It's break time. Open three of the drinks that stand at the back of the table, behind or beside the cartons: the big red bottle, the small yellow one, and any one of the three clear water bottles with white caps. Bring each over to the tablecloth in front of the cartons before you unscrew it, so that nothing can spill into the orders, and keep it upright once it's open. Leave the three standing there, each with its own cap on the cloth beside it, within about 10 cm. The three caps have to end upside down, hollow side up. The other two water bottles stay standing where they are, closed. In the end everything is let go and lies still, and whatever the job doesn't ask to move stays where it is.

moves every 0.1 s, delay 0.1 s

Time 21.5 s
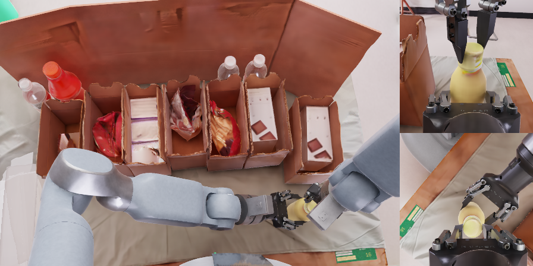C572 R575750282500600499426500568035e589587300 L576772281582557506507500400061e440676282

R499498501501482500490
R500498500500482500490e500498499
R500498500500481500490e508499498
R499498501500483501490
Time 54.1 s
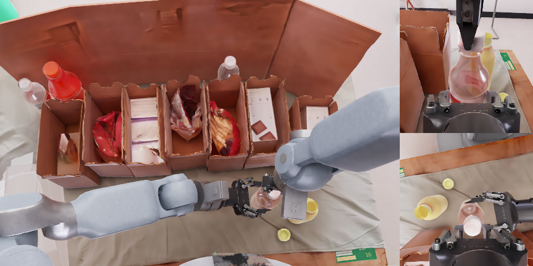C572 R548740290500600500400500506034e587583299 L551767289582557506507500400063e414679260

R499493499499489500490e519502496
R499490499
R499485498
R499481499e517490490
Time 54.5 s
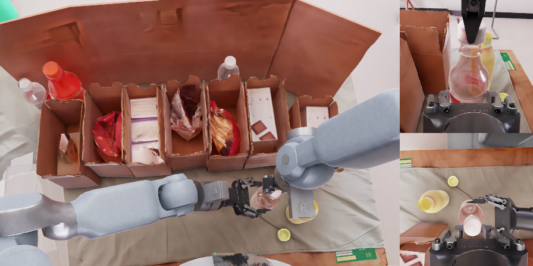C572 R548736289500600499400500496034e590581297 L551767289582557506507500400063e414679260

R499487501e515496493
R498495501
hold
R498499501
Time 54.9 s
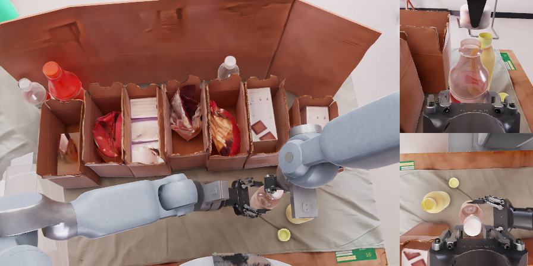C572 R548733289500600499400500496034e594580295 L551767289582557506507500400063e414679260

hold
hold
hold
hold
L499501500500500501521
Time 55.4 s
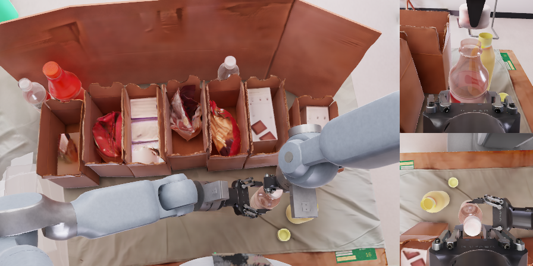C572 R548733290500600499400500496034e594579295 L551767289582557506507500400063e414679260

L499501500500500501521
L499500500500500500519
L503495501500500499507
L502497501
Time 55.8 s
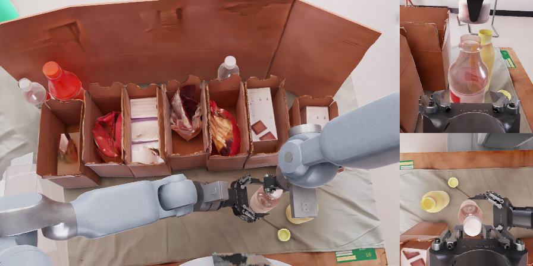C572 R548733290500600499400500496034e594579295 L550769289581558506507500400083e414679260

L502496501
L502496501
R497500500500500504490 L497494501500500498500
R493499499500500509490 L491492500501500497500
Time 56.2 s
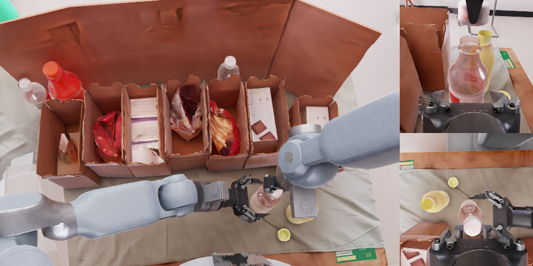C572 R547733290497600500400497496034e596580294 L550767288582557505507500400083e412678260

R491499498499500514490 L484490500501500495500
R489499497498500517490 L482487497500500494500
R489499497498501517490 L479488496500500494500
R488499498498501518490 L480486496500500494500
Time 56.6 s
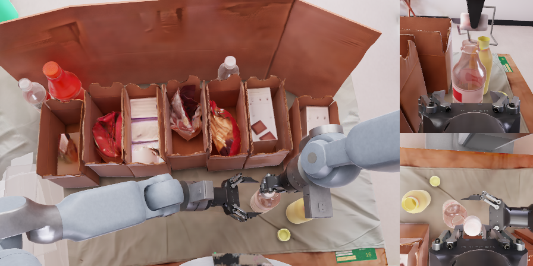C572 R542732289477597499403477495034e606582290 L544763289586551506507500400083e407675257

R488499499498500518490e536518484 L481485496500500494500
R490500499498500518490 L482484497501500494500
R488500499498501518490 L483484497500500494500e486493484
R489501499497501517490 L483483497500500494500e486493484
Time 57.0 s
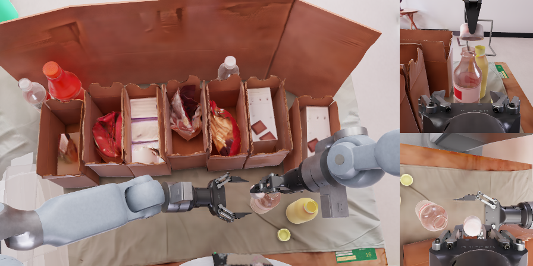C572 R535730289451587497413451494034e620588283 L536756288590543506507500400083e400671253

R489501499498500517490 L483477497500499492475
R490501501498500517490 L482471496500499491475
R496502500498501510490 L489482497500500495481
R496503502499501509490e509518496 L494481498501500496495
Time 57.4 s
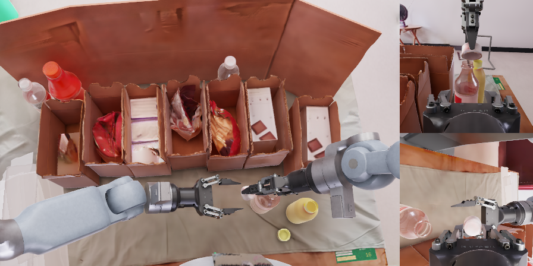C572 R530729288431573495428431495034e627597280 L529747288594533507507500400061e395667248

R491499500499500512490 L496475498501500494500
R494502500499501511490 L494476498500500494500
R497502501500500506490 L497487498
R498502501499500504490 L499489499
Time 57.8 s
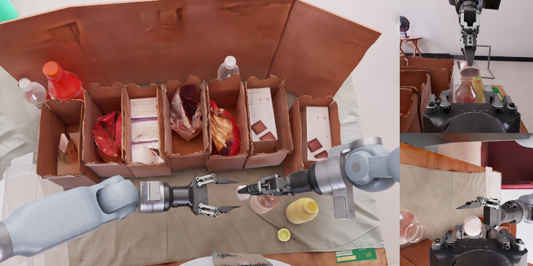C572 R527729288421562494439421496034e629604279 L527739287596526507507500400059e392664246

R496500501499500506490 L501487499
R497502500499500505490 L501486500e496497493
R499502500500500504490 L501488501e497498494
R498501501500500504490 L501492498
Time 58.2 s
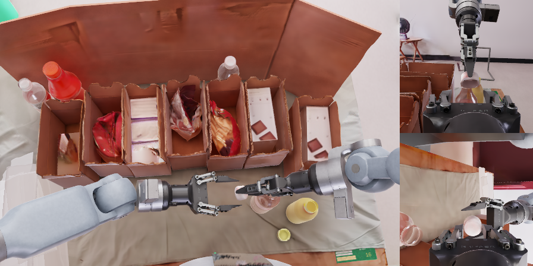C572 R525728288417555493445416496034e629608279 L527733288596526507507500400059e390662245

R499502501 L501494498
R499501501500500502490 L501493500
R498500500500500503490 L500493500
R498501500500500503490 L500493501
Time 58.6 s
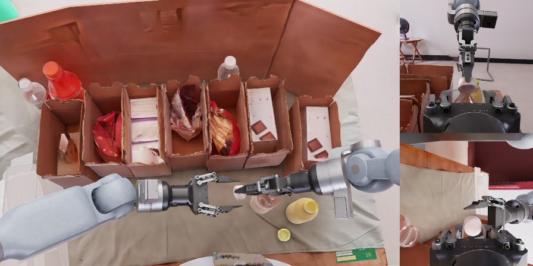C572 R524728288415552493448415496034e629609279 L527731287596526507507500400059e389661244

R499502500 L500495501
L500497501
hold
hold
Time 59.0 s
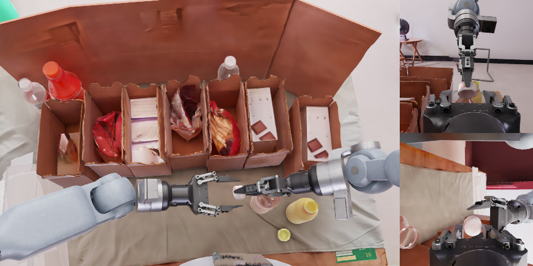C572 R524728288414550494450414496034e629611280 L527730287596525507507500400059e389660244

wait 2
L500500501500500500460
L500500501500500500460
L500500500500500500460
L500500500500500500467
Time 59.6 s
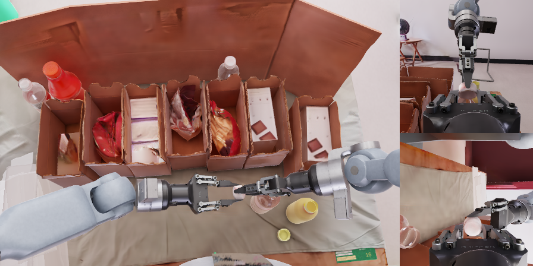C572 R524729288414550494450414496034e629611280 L527729287596525507507500400034e389660244

L500500500500500500467
L500500500500500500467
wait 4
R500500500500500501522
R500500500500500501522
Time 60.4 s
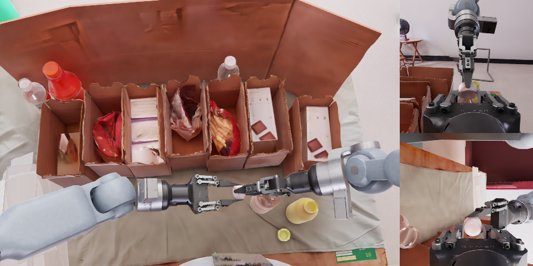C572 R524729288414550494450413496034e629611280 L527729287596526507507500400034e389660244

R500500500500500500519
R500500501500500500507
hold
hold
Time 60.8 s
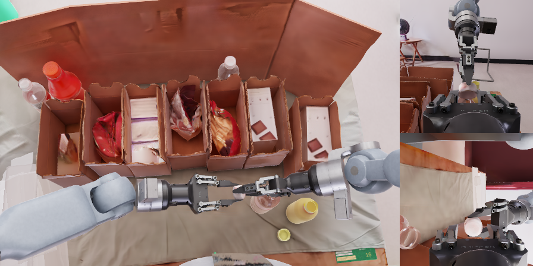C572 R524729288414550493450413496054e630611279 L527729287596526507507500400034e389660244

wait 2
R513492501
R525485502
R521489504497503497500 L502507496501501503490
R508496501494505495500 L503514493503501506490
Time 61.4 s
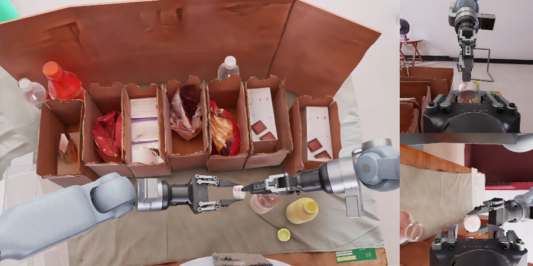C572 R530726289414550493450414497054e632607276 L527730287596527507507500400034e389660244

R504497499491507493500 L506521486505502509490
R507497498488509490500 L508527481506503512490
R506496499487509490500 L509529479508505512490
R505495498487509490500 L510528480510507512490
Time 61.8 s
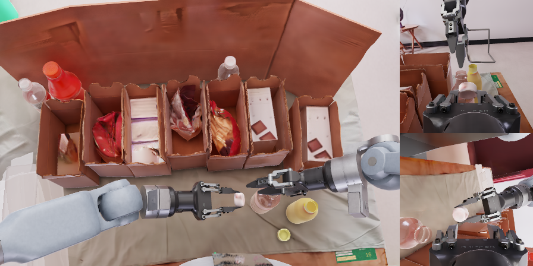C572 R533724289420560495440422519054e633600274 L529742282590542507502513401034e390662245

R507496498488510490500 L508529482510507512490
R506495498489511490500 L508527485511508511490e510514500
R506497497489511490500 L507527488511509511490e511515501
R505496497490511490500e498485497 L507527489511509511490
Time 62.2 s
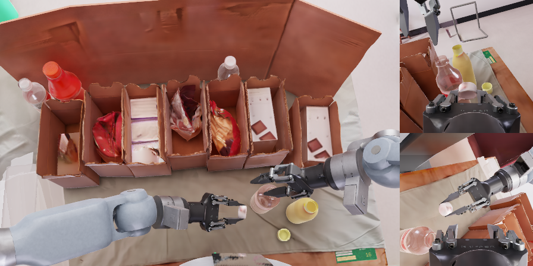C572 R536723290429571496435437542054e632593273 L531754277583556506487529405034e394667247

R507497498490511490511e498486496 L506527491511510511490
R506496498490511491511 L506526492511510510490
R507497499491512490508 L505526495512511509490
R506497498491513490500 L504527494512512509490
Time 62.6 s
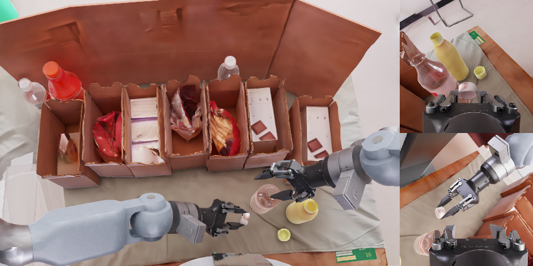C572 R539722290439579497437454562064e630587272 L533764274575566505469542415034e399671250

R506496497491513490500 L504527496512512507490
R507497498492513490500 L504527496512513505490e514511505
R507497499493513490500 L503528497512513503490e513511504
R506496498493513491500 L503528498512513502490
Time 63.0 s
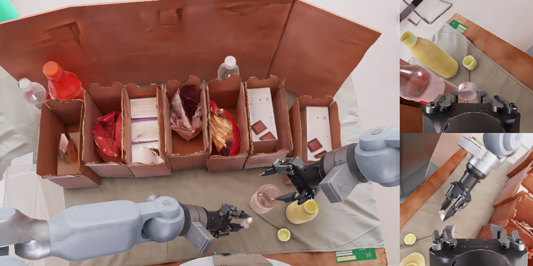C572 R542722290449586497445470578065e627582273 L535773274571570505453553429033e404675254

R505496499493514491500 L500519497516516503490
R506496499494514491500 L498508499519519503490
R506496499494514491500e498496499 L500501499525526503490
R506496498494514490500e498498500 L501500499530532503490
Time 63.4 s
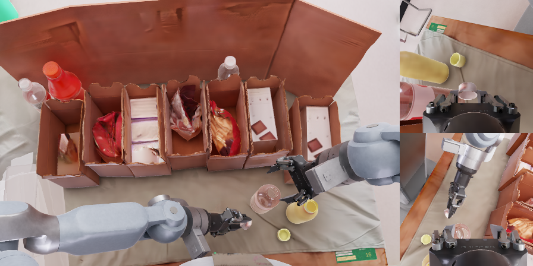C572 R545720290461592498460485590065e624578273 L535779274570571506436566461033e407675258

R505496499496515491500 L501500498532533503490e503493515
R505496499496515491500 L499501498532533503490e503493514
R505497498496515491500 L499501496532533504490
R505496500497515491500 L500501499533533504490
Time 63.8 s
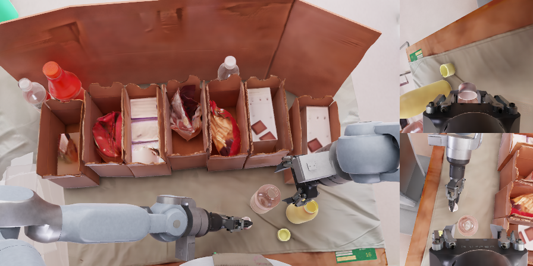C572 R548719290474596499481496598065e623577274 L535779274570571505431567528033e409672265

R506497498497515491500 L501500498532534503490
R506497499498515491500e480488510 L501500497532534503490
R506497499499515491500e475485512 L499501499532533504490e508491518
R508497500500515490500 L499501498532533504490e509491517
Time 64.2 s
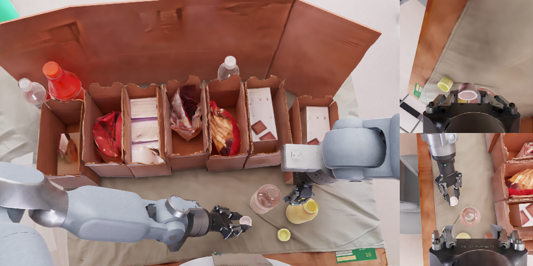C572 R551718290486599500505501600065e618575277 L536778274571571505458536584033e413667274

R507497499499516491500 L500501499527527503490
R506497498499515491500e474488511 L500500498521522502490
R503499499500508495500e469481509 L502510498511512501490
R503499502 L504518500503503500490
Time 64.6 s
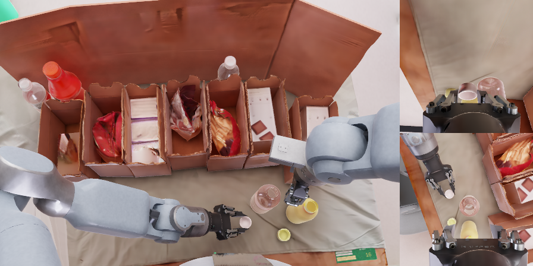C572 R553717290498600500527500596065e610571281 L536779274571571505492501600033e416665280

R504500500 L502517499
Re478486502 L501515498
Re471481502 L503513498
R503500500 L503512497
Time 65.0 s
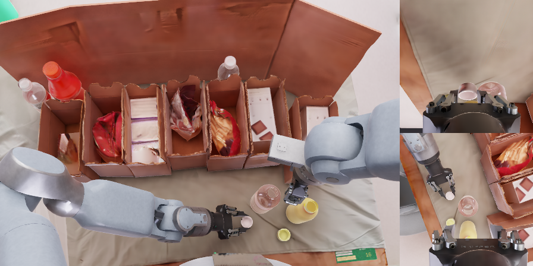C572 R553716290499600501527499596065e603566282 L538785274571571505493500600033e420668280

L502510498
Re471484501 L501508498
Re466481501 L501507499
R503499501 L502507499
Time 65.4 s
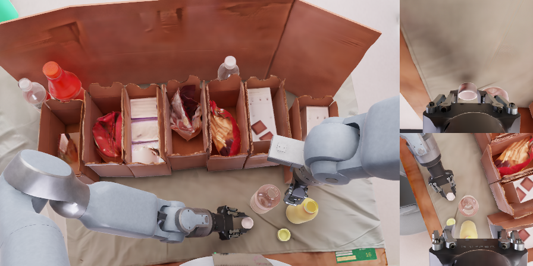C572 R553717290500600501527499596065e597563282 L538788274571571505493500600033e422670279

L503507498
L502505498
Re482491500 L501504498
Re484492500 L501503499
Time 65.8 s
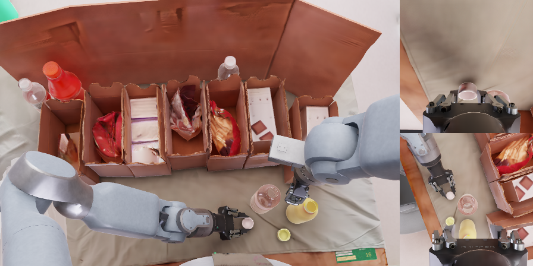C572 R553717290499600500527500596065e594561282 L539790275570571505493500600033e423671279

L501502498
L501501498
L501501498
L501501498
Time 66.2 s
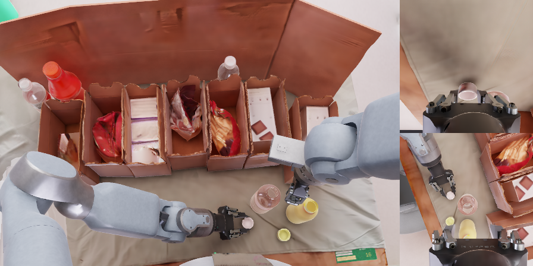C572 R554717290500600501527500596065e592559282 L539790274570571505493500600033e424671279

hold
hold
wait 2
L500500500500500500522
L500500500500500500522
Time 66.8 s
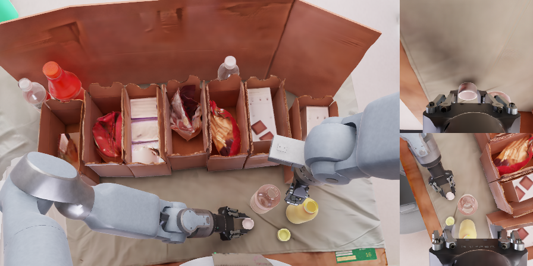C572 R553717290500600501527500596065e591559282 L539791274571571505493500600034e424671279

L500500500500500500519
L500500500500500500507
hold
hold
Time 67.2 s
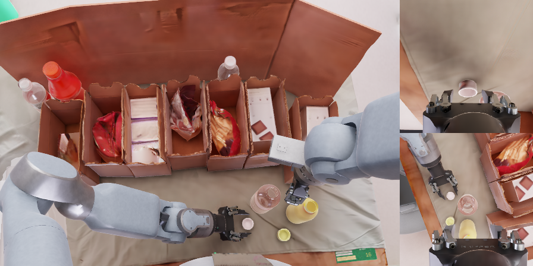C572 R553717290500600501527500596065e591559282 L539791274571571505493500600054e422670279

hold
L494489499
L487478499
L477463500
L473453499
L474456500497497499500
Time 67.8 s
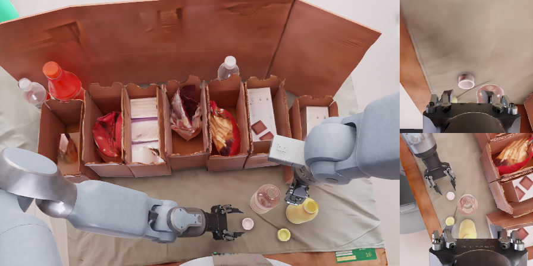C572 R553717290500600501527500596065e591559282 L530778275570571506493500600054e413663278

L479461501495495499500
L480469502492490498500
L482471504489487497500e471482479
L481473504488486497500
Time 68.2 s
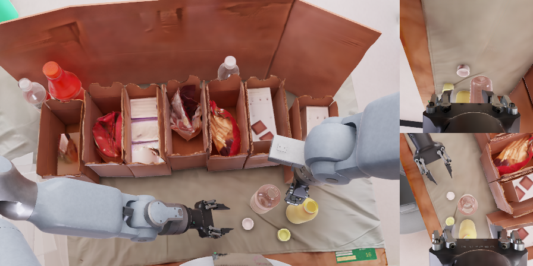C572 R553717290500600501527500596065e591559282 L522767276571570507482509598054e402653275

L482473505488485497500
L483475504488485497500
L483474506489485497500
L483475505490485497500
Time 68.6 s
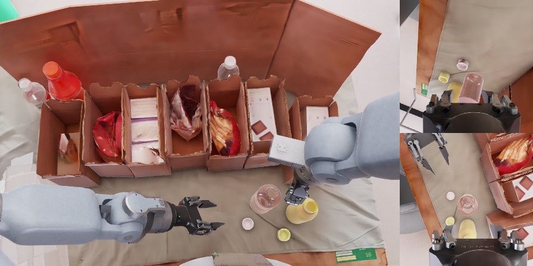C572 R553717290500600501527500596065e591559282 L513756278571569510459529586054e390645265

L483475505490485497500
L484475505489485496500
L484475506489485496500
L483476506490485496500
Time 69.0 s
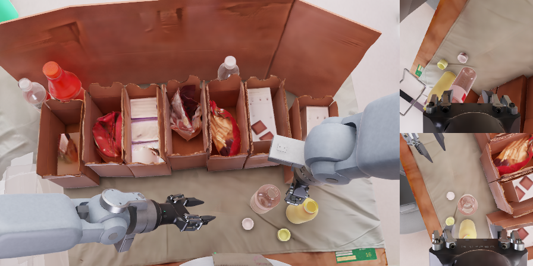C572 R553717290500600501527500596065e591559282 L506747280571568515443544569054e383638255

L484477506490485496500
L483478507490484496500
L483478508491485496500e489484470
L482479508491485496500e490485470
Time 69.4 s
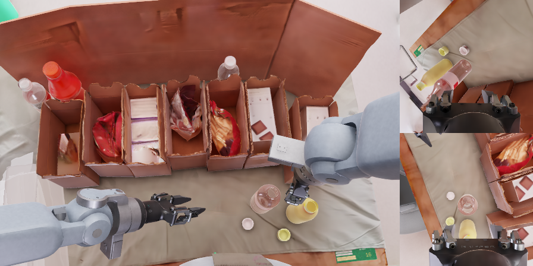C572 R553717290500600501527500596065e591559282 L499739283571568521433555550054e378631246

L481482507490484495500
L481483507490484495500
L480484508490484495500
L481484510491485495500
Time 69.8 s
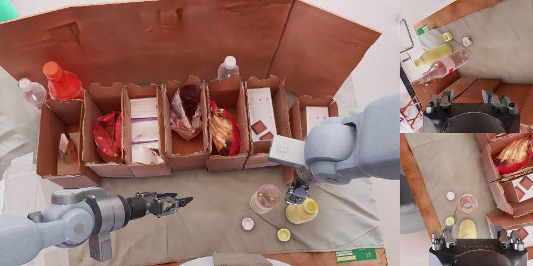C572 R553717290500600501527500596065e591559282 L490732287569567528428566520054e375624234

L480485512491485495500
L480486512491484494500
L480487513492484494500
L480489513492485494500
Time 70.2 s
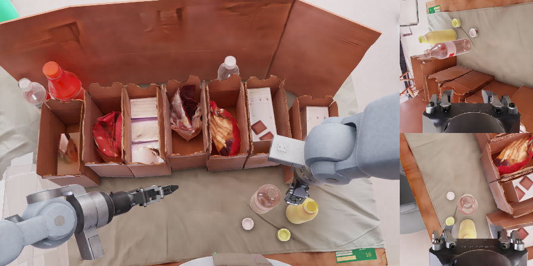C572 R553717290500600501527500596065e591559282 L482727291568566534431572497054e374619227

L480489514492485494500
L478491515492484494514
L477492515492484494514
L478493515492484494510
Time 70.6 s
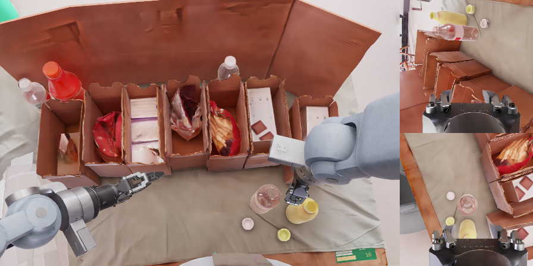C572 R553717290500600501527500596065e591559282 L474724296565564540441576473061e373615221

L478494516493484494500
L478495515493484493500
L477495516493484493500
L478495516493484493500
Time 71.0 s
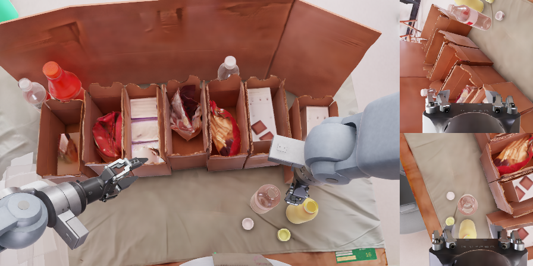C572 R553717290500600501527500596065e591559282 L465721303560563549461576449067e374612217

L478495516493484493500
L478496515494484493500
L478496516494484493500
L478496515494484492500
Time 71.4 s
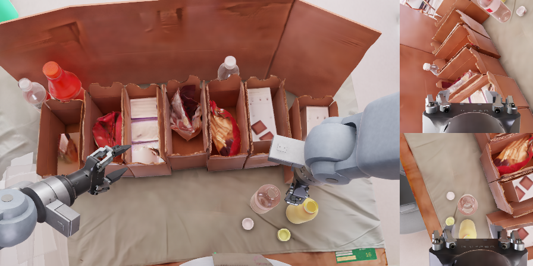C572 R553717290500600501527500596065e591559282 L457720309555563555483573434067e374611215

L478495515494484492500
L478495515495484492500e500494500
L478495516495484492500e500494501
L478499512494484492500
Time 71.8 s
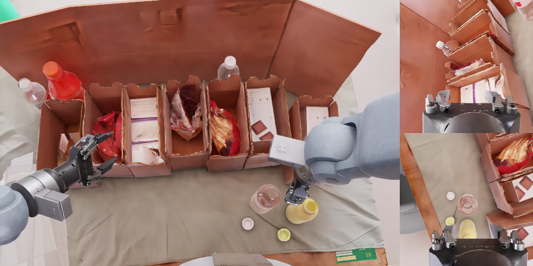C572 R553717290500600501527500596065e591559282 L448718315549561562509568427067e374609214

L478497513494484492500
L479496514495484491500
L479494515497484491500
L479495514496484491500
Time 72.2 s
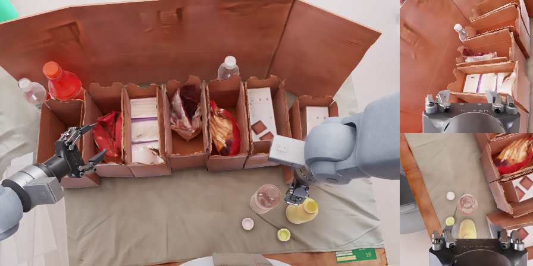C572 R553717290500600501527500596065e591559282 L441717320542561567532560426067e374609213

L479496513496484491500
L479496514496484491500
L479496515496484491500
L479495515498484491500
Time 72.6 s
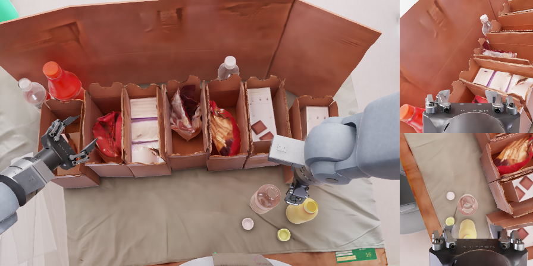C572 R553717290500600501527500596065e591559282 L432715326532561573559547434067e374609213

L480494515499484490500
L481496514498484490500
L481496514498484490500
L481495514498484490500
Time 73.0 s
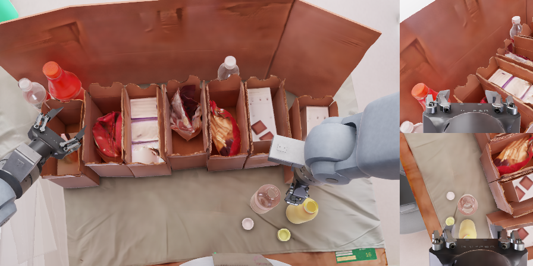C572 R553717290500600501527500596065e591559282 L425714332524559577577537448067e374610213

L480495514498484490500
L481495515500485490500
L481495516500485491500
L481497515500484490500
